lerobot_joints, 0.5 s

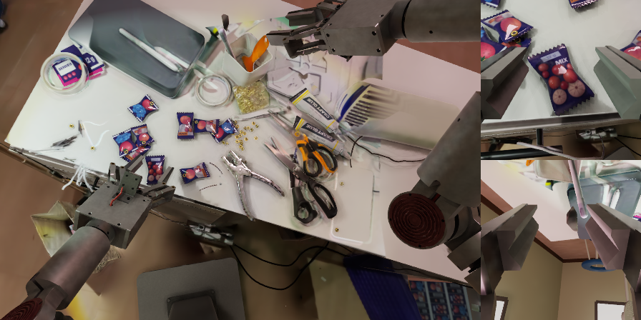R joints 152 -91 -62 -85 3 109 136, 584 -221 234, 55 36 -75, -64 76 -11, 39. L joints 65 108 -38 -84 19 76 -44, 418 31 38, 61 -34 -72, -49 -87 0, 53. Camera 265 -27 640, 23 -19 -95, -15 -97 16
{"right_j1.pos": 152.4, "right_j2.pos": -91.2, "right_j3.pos": -62.4, "right_j4.pos": -84.5, "right_j5.pos": 2.7, "right_j6.pos": 108.8, "right_j7.pos": 135.9, "right_grip.pos": 47, "left_j1.pos": 65.4, "left_j2.pos": 107.9, "left_j3.pos": -37.6, "left_j4.pos": -83.9, "left_j5.pos": 19.4, "left_j6.pos": 76.0, "left_j7.pos": -44.2, "left_grip.pos": 64}

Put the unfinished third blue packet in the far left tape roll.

{"right_j1.pos": 152.1, "right_j2.pos": -91.4, "right_j3.pos": -62.4, "right_j4.pos": -84.6, "right_j5.pos": 2.8, "right_j6.pos": 108.6, "right_j7.pos": 135.9, "right_grip.pos": 48, "left_j1.pos": 62.6, "left_j2.pos": 110.8, "left_j3.pos": -31.5, "left_j4.pos": -76.5, "left_j5.pos": 23.4, "left_j6.pos": 80.7, "left_j7.pos": -60.3, "left_grip.pos": 66}
